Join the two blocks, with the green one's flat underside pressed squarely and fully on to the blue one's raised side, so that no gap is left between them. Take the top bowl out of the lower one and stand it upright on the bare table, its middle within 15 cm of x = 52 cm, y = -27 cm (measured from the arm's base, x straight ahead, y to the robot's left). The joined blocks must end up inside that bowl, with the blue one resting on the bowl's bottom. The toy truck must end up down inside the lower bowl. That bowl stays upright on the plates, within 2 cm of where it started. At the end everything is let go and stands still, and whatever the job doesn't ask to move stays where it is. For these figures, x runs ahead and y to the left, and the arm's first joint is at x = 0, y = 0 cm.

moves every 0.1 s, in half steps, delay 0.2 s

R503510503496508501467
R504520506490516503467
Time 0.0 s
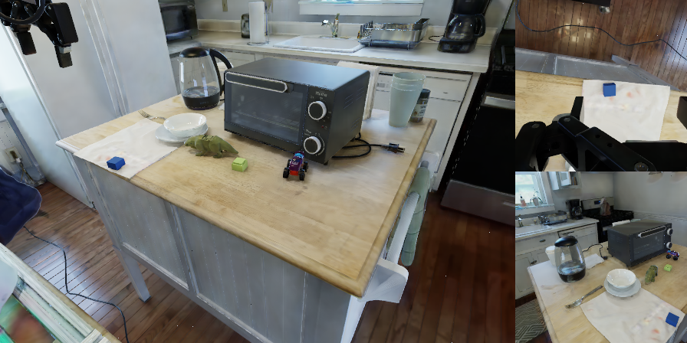C533 R400531387482598507410481540088e358451277

R511550517478536507470
R518574526468556512480
R526604539456574520489
R532622548449586528500
R535628557450592539500
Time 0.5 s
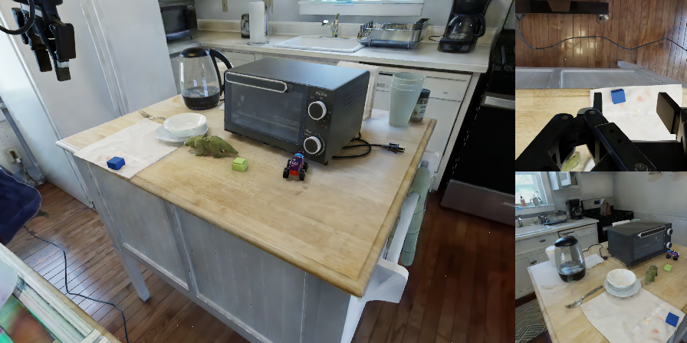C533 R401537388480598501420482557055e361448284

R538632565451596546500
R539632567458596553500
R541630568463594557500
R543626564473590558500
R543622562479588558500
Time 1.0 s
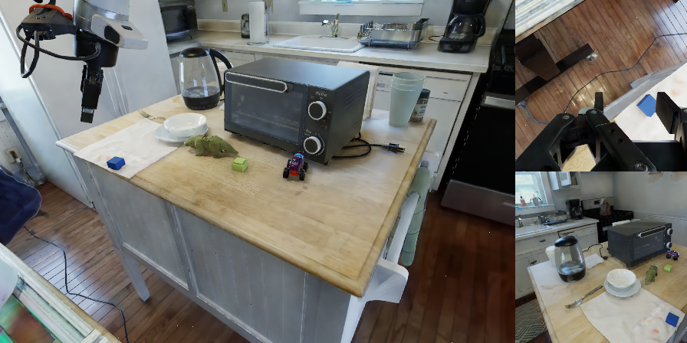C533 R404561395453588494468489594054e377439315

R541608557487578553500
R537596552492568546500
R531574543498552535500
R527556537502540529500
R521534531503528520500
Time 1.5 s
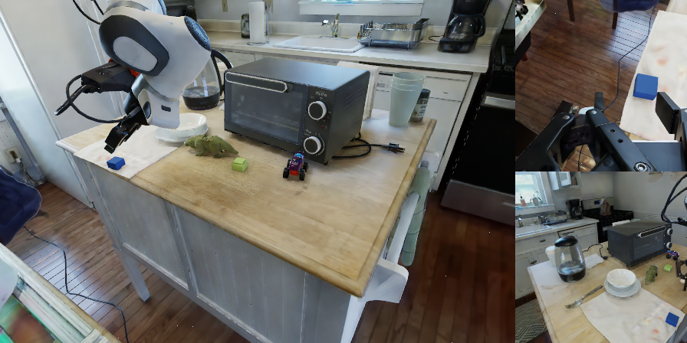C533 R409582403428568517521498598054e399445340

R516518525505520515500
R514506520507514511500
R511498517507510509500
R508494513506506506500
R507490511504504506500
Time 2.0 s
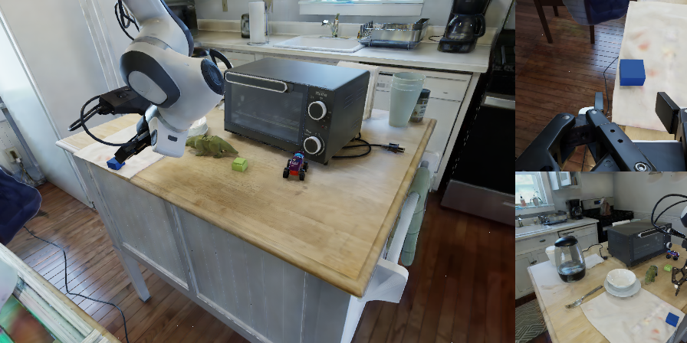C533 R412590407426560528537501593054e407451347

R505490508504504506500
R505488508504502506500
R505488508504502506500
R506492506505502504500
R505496504
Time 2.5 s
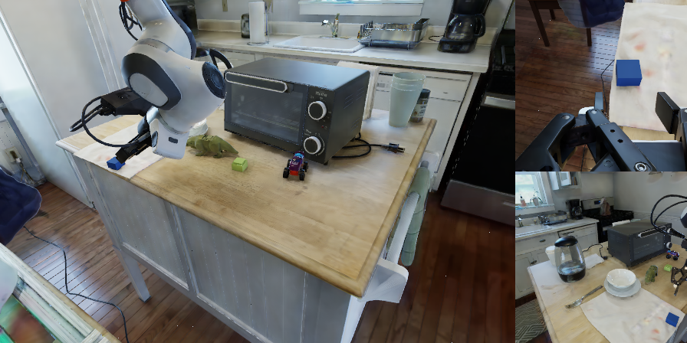C533 R412590408425559530538501593054e408451347

hold
hold
hold
hold
hold
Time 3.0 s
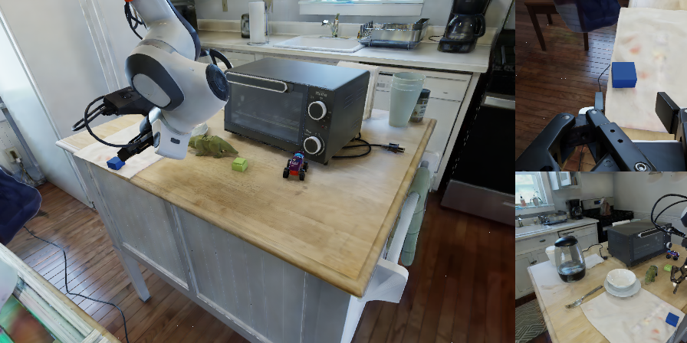C533 R413589408425557532539500592054e409452347

hold
R490506505
R483510511
R460526524
R439542533
R426556535
R423564532495496496500
R435560521495498496500
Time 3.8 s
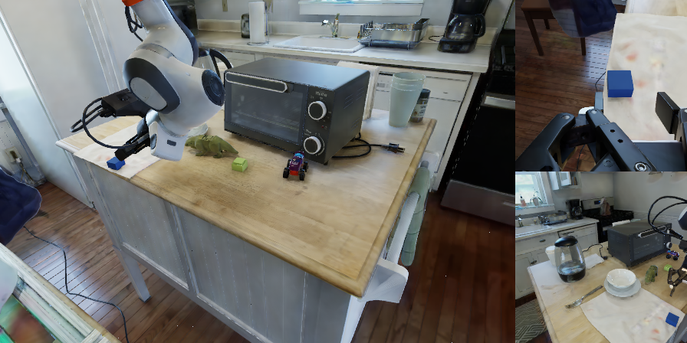C533 R408591412424555534540499592054e409453350

R450550514496498494500
R468538507496500494500
R478528503496500492500
R487522502498500493500
R489518500498500493500
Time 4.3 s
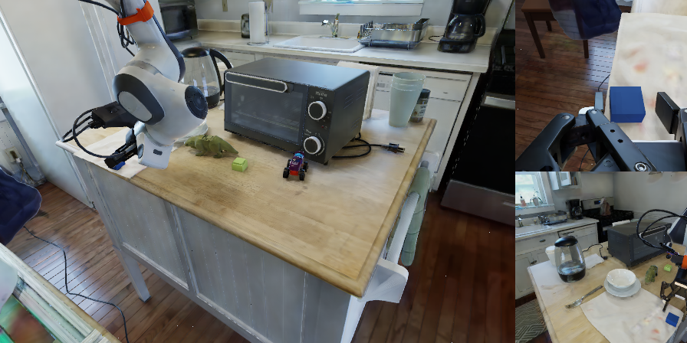C533 R398599417423555532538501592054e409457356

R492514499498500493500
R492514497496500492500
R493512495496498492500
R493512495496498494500
R493510495496498494500
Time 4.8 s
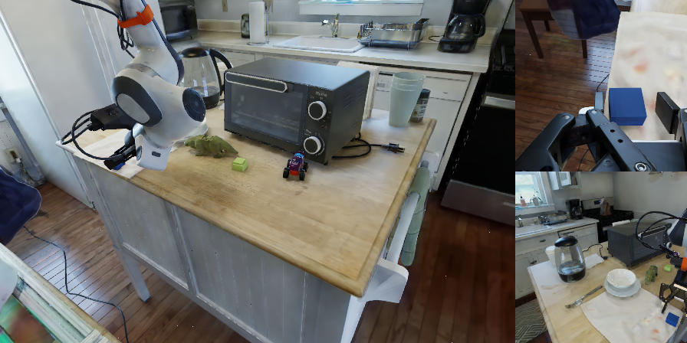C533 R397600417423555533539500592054e410457357

R495510496496500494500
R493510495496500494500
R494506494
R495502496
hold
R502494501
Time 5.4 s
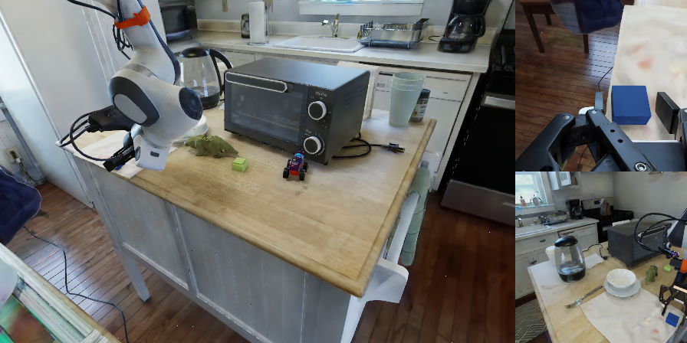C533 R396602417424557531538500593054e409457357

R502494501
R502494501
R503494499
R503494499
R503494499
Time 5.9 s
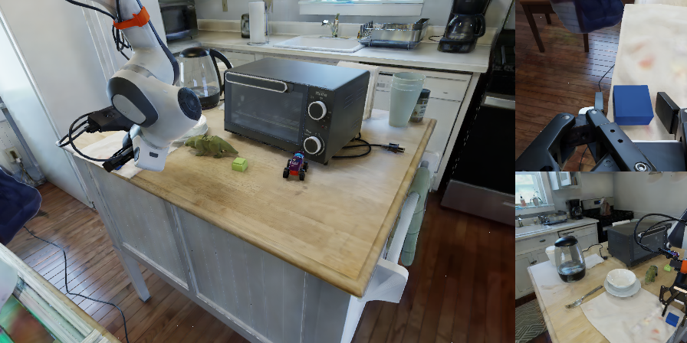C533 R396602417424558531538501592054e409457358

R503494499
R501496498
hold
hold
hold
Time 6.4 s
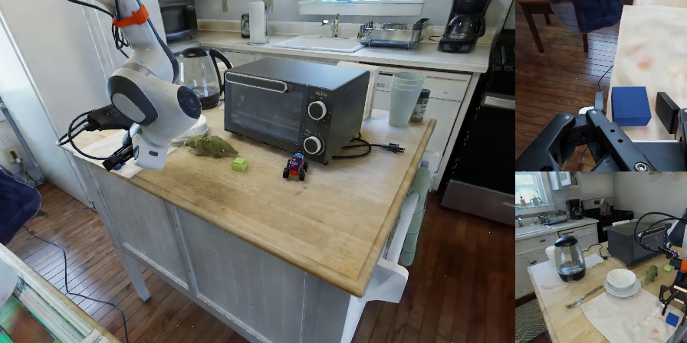C533 R396601417425558531539501592054e408457357

hold
hold
R503500499502498501460
R503500499502498501460
R503500499502498501460
R503500499502498501460
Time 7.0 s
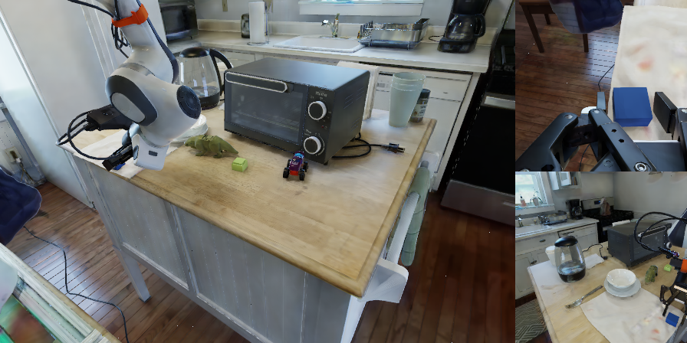C533 R396601417425558531539501592046e408457357

R502500501502498501468
R500500500502498501468
R500500500502498501468
hold
hold
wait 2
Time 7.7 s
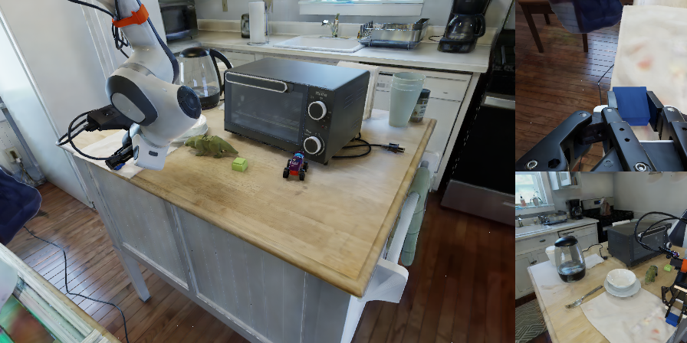C533 R396601417425558532539500592032e408457357

R500492500499500497490
R500482500497500497490
R514472497492500482490
R526466492486502469490
R551464482477506451490
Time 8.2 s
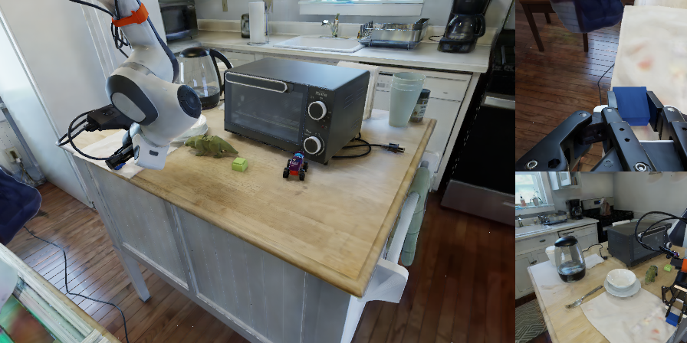C533 R396601417425558531538500593032e407456356

R565464474470508436490
R576466466466510428490
R581468463466510424490
R586474461468512425490
R591480461470512425490
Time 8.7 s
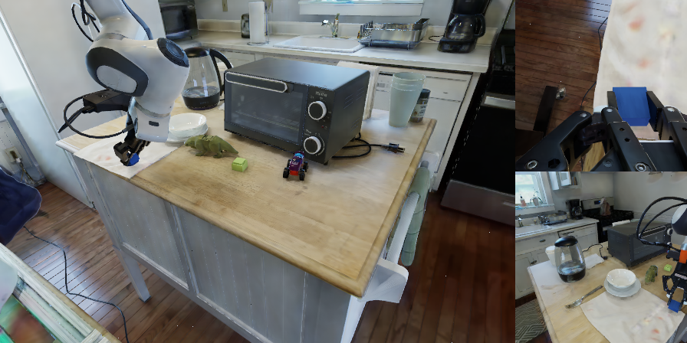C533 R410597414448583520538501592032e398448348

R592488463470512425490
R591494465472512426490
R585498471473512433490
R562500482481510446490
R564502487481510446490
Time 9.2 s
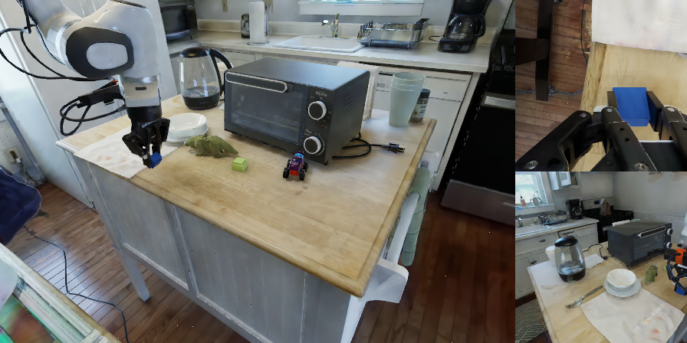C533 R429595406492600500541503591032e391444341

R544502497489508460490
R549510501486508457490
R558516500481506453490
R561522501478506449490
R556528505477506451490
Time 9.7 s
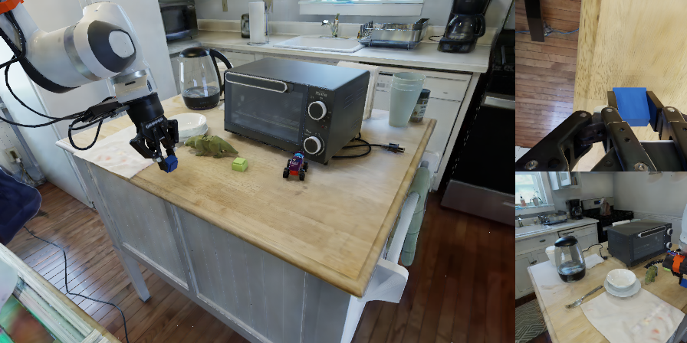C533 R441595400524596486545501589032e391444342

R540532512482504462490
R525534518486502469490
R512534519491502478490
R505532521495500485490
R500526519499500491490
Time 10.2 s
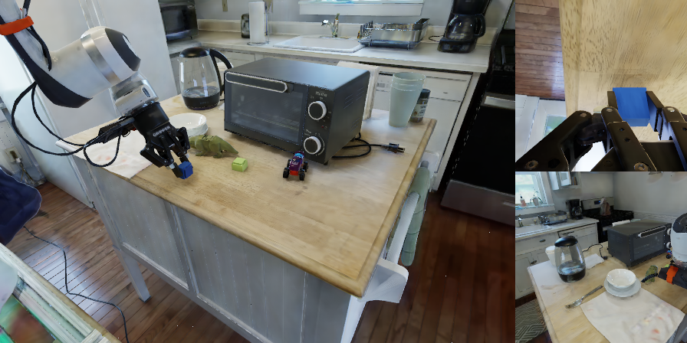C533 R450599397546585473548501588032e391448352

R498520518
R496512518
R493508519
R491506520
R489506519
